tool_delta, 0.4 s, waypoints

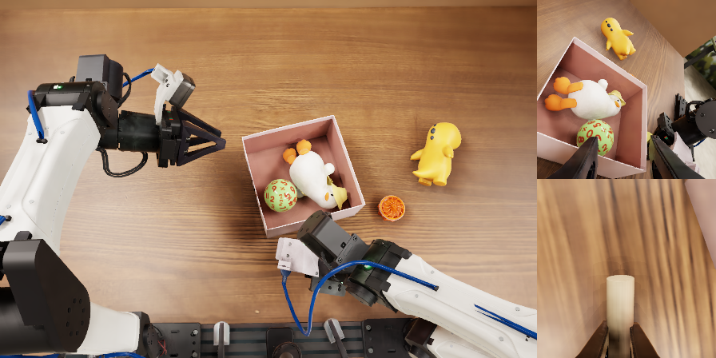R 87 766 74, -30 95 10, 16 -5 99, 14. L -82 566 250, 93 36 7, 30 -61 -73, 33. Camera 785, 1 95 31, 100 -1 0

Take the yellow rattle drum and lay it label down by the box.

R500500499500501500522 L500500500500500500561
